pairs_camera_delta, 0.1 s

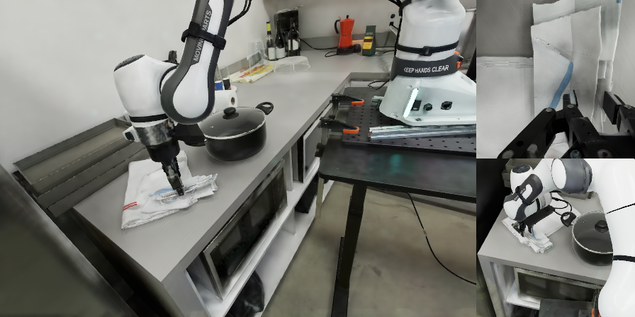R -164 85 651, 17 82 55, 34 48 -81, 32. Camera 459, -17 -82 -55

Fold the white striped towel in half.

position x=+0 y=-2 z=-1 rotation rx=-0.1 ry=+0.0 rz=-0.1 grip=+2
